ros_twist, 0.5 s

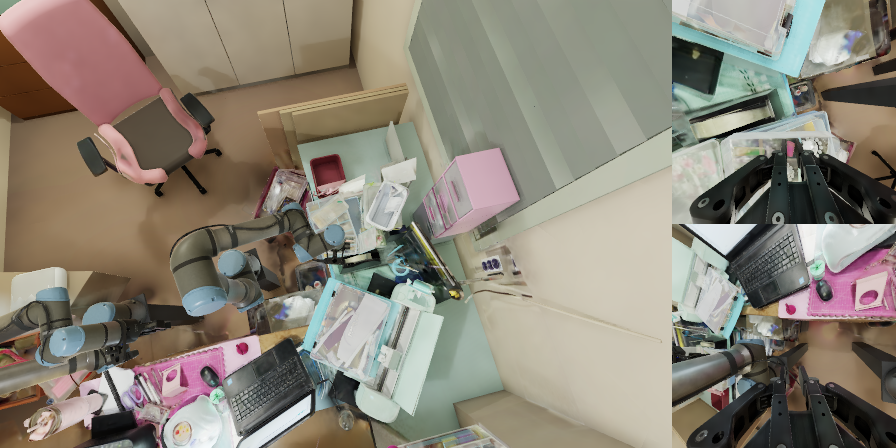R 165 23 347, 9 41 -91, -8 -90 -42, 22. L 107 708 129, -1 -1 -100, -43 -90 1, 16. Camera 366 594 1547, -25 11 -96, 39 92 1

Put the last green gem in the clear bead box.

right_twist: {linear: {x: 0.000, y: 0.000, z: 0.000}, angular: {x: 0.00, y: 0.00, z: 0.00}}
right_gripper: {position: 0.022}
left_twist: {linear: {x: -0.112, y: 0.063, z: 0.087}, angular: {x: 0.00, y: 0.00, z: -0.89}}
left_gripper: {position: 0.015}
